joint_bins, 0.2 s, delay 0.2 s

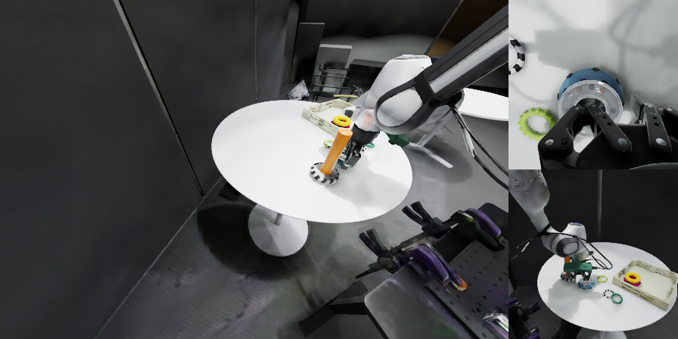R joints -3 28 2 -131 -1 159 -41, 523 -4 21, 0 0 -100, -67 74 0, 51. Camera 278 509 437, 63 -29 -72, -42 -91 1

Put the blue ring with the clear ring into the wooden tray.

127 128 129 129 129 127 127 22
